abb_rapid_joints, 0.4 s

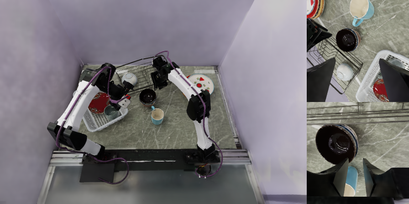R joints 31 125 121 -61 -3 14, 413 -38 155, 34 26 -91, 33 -93 -14, 32. L joints -21 86 96 -85 39 109, 256 124 284, -2 -66 -75, -71 53 -46, 91. Camera -178 3 969, 51 -2 -86, -1 -100 1
T_ROB_R: MoveAbsJ [30.8,125.0,120.5,-60.6,-3.1,14.2], vmax, fine, tool0;
T_ROB_R: g_MoveTo 31.7;
T_ROB_L: MoveAbsJ [-20.5,85.8,96.5,-84.9,38.8,108.8], vmax, fine, tool0;
T_ROB_L: g_MoveTo 90.8;

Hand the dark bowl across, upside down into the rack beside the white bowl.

T_ROB_R: MoveAbsJ [32.3,124.9,113.5,-54.3,-1.6,14.9], vmax, fine, tool0;
T_ROB_R: g_MoveTo 32.0;
T_ROB_L: MoveAbsJ [-20.5,85.8,96.5,-84.9,38.6,108.8], vmax, fine, tool0;
T_ROB_L: g_MoveTo 91.4;
